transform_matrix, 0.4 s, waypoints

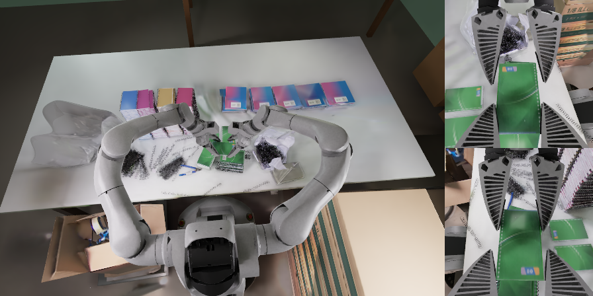R 514 -112 182, 5 47 -88, 99 -12 -1, 89. L 524 -49 180, -7 -46 -89, -99 14 0, 76. Camera -99 -31 1310, 48 -3 -88, -9 -100 -1
right matrix: 0.113 0.992 0.050 0.514 0.875 -0.124 0.468 -0.112 0.471 -0.009 -0.882 0.182; gripper: 0.089
left matrix: -0.126 -0.990 -0.069 0.524 -0.878 0.143 -0.458 -0.049 0.463 0.003 -0.886 0.180; gripper: 0.076

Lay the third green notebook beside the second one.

right matrix: 0.119 0.991 0.054 0.515 0.875 -0.130 0.467 -0.113 0.470 -0.008 -0.883 0.181; gripper: 0.067
left matrix: -0.126 -0.990 -0.067 0.524 -0.878 0.142 -0.458 -0.049 0.463 0.001 -0.887 0.180; gripper: 0.069
